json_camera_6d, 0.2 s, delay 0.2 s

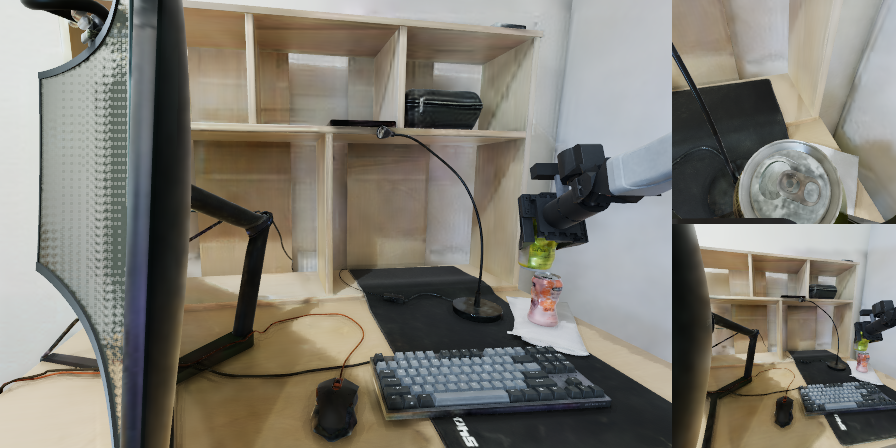R 445 50 712, 9 28 96, 99 2 -10, 65. Camera 369, 1 -99 -16
{"arm": {"position": [0.445, 0.050, 0.712], "rotation": [0.049, -0.960, 0.277, 0.994, 0.020, -0.105], "gripper": 0.065}}

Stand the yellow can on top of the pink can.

{"arm": {"position": [0.488, 0.045, 0.744], "rotation": [0.082, -0.952, 0.294, 0.986, 0.035, -0.164], "gripper": 0.059}}
